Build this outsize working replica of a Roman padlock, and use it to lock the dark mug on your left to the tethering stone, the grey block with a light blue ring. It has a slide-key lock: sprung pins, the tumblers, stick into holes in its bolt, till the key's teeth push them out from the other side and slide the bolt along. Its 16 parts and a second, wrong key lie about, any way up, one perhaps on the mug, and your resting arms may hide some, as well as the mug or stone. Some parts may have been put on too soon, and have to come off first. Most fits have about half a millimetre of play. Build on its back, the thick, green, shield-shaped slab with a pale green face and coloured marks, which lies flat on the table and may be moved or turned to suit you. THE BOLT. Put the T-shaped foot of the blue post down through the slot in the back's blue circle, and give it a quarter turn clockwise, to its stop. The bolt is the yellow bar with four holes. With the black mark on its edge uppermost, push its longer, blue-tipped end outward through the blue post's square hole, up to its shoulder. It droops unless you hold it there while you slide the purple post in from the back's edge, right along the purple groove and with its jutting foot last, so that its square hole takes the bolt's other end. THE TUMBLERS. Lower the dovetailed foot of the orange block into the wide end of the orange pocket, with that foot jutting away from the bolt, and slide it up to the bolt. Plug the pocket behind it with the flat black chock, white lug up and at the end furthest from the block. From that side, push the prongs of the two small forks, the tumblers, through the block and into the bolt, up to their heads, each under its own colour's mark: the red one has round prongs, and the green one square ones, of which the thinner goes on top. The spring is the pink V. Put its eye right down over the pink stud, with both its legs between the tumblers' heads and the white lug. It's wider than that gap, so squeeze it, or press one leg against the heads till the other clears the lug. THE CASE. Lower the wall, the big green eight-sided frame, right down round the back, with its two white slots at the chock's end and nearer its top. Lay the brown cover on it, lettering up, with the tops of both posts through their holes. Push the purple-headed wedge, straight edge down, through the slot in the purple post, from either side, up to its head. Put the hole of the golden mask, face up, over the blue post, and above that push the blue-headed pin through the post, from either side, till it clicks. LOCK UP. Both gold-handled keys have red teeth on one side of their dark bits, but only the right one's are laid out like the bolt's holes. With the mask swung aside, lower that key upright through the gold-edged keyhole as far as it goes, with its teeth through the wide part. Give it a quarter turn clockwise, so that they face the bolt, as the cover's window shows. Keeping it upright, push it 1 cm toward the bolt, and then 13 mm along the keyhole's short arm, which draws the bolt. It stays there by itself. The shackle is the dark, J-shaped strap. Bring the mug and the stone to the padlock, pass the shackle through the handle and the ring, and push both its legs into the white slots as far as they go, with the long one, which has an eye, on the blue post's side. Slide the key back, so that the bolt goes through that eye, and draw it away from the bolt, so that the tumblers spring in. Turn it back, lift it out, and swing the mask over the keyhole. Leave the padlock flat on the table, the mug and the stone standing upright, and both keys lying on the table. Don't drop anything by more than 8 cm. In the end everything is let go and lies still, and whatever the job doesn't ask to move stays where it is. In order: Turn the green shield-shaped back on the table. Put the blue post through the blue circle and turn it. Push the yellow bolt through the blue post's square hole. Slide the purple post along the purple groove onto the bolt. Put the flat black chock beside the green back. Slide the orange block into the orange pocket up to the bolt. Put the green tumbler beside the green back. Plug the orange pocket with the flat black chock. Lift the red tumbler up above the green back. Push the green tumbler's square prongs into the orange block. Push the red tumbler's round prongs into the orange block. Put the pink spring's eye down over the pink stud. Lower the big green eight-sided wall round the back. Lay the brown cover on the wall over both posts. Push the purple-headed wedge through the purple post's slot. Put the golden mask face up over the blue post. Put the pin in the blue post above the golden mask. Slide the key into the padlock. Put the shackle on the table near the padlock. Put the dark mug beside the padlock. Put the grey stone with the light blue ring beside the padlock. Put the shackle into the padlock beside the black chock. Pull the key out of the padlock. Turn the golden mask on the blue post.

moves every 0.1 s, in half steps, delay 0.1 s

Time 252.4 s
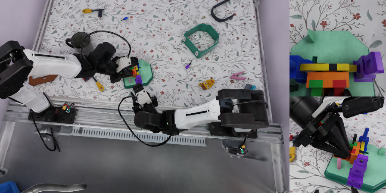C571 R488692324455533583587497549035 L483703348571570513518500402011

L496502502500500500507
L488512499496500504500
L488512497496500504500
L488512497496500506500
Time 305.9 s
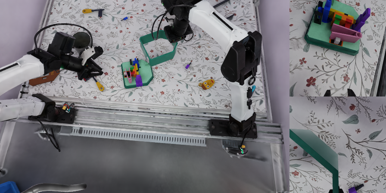C571 R528686379499599514593496537005 L451691345573568506534472410018

R433420448519522513495
R435420446519522513495
R439422444519522515495
R430430436517520517495
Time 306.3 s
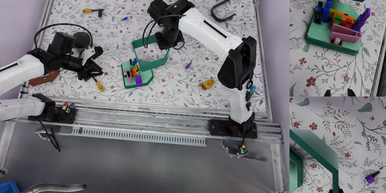C571 R522684371505598518596490527005 L451691345573568506534472410018

R413438423515516523495
R398448410512512527495
R405456417508506530495
R420484435504500530495
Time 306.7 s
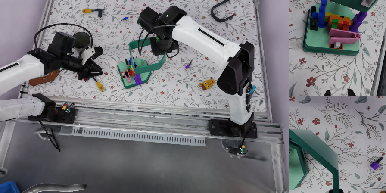C571 R515681361509596526598486516005 L451691345573568506534472410018

R433504456502498530495
R440510467500494528495
R440520473499490524495
R439526478497488522495
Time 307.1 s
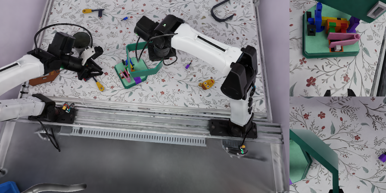C571 R515682359507596528599490512005 L451691345573568506534472410018

R439530478497486520495
R437532480495486520495
R439536478495484518496
R437538478493482516496
